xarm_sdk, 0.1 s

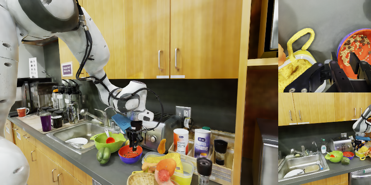R 531 -44 120, 10 16 -98, 52 83 19, 28. Camera -87 -384 482, 90 43 -11, 43 -90 -2
arm.set_servo_cartesian([530.6, -44.4, 119.9, 169.3, -0.1, 147.8])
arm.set_gripper_position(279)

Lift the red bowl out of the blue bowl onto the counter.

arm.set_servo_cartesian([541.3, -47.8, 111.2, 168.4, -0.3, 145.7])
arm.set_gripper_position(272)
